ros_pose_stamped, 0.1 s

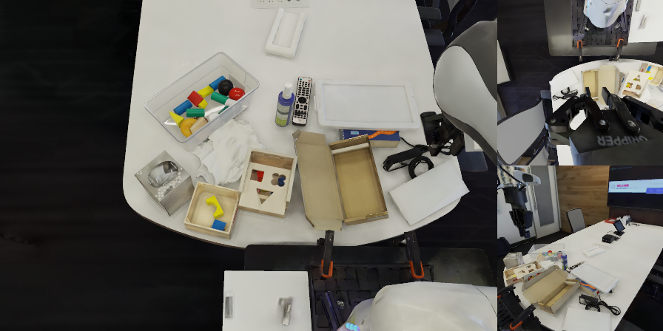R 284 -56 485, -6 -9 -99, 2 100 -9, 31. Camera -10 293 1008, 45 -2 -89, -1 -100 1
pose: {position: {x: 0.2840, y: -0.0563, z: 0.4845}, orientation: {x: -0.012, y: -0.998, z: 0.047, w: 0.027}}
gripper: {position: 0.0312}

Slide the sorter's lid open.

pose: {position: {x: 0.3032, y: -0.0236, z: 0.4579}, orientation: {x: -0.029, y: -0.999, z: 0.039, w: 0.020}}
gripper: {position: 0.0000}
